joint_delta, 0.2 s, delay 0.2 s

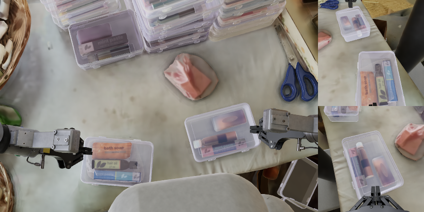R joints 62 87 -121 -113 32 -8 18, 220 -208 58, 19 64 -75, 96 -28 1, 0. L joints -68 70 118 -100 -26 -15 -41, 236 179 56, -16 -65 -74, -97 24 0, 0. Camera 108 35 1142, 18 -3 -98, -17 -99 0

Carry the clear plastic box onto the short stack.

R493504494497488492491500 L498493498503494500499500
